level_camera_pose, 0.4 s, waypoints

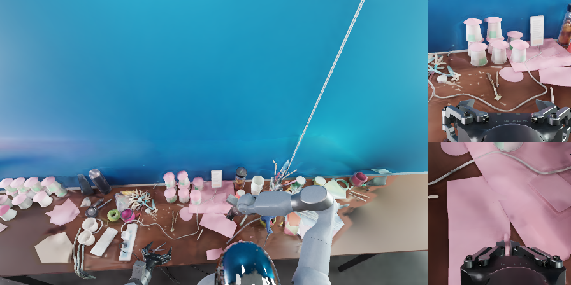R 81 1233 532, -30 94 17, 50 1 87, 9. L -264 1114 337, 19 55 81, 97 0 -23, 103. Camera 1250, 0 72 69, 100 0 0
R520808383470594517550501587009 L434778334519555581597500477103

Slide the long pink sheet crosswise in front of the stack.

R518808385466594508522499598000
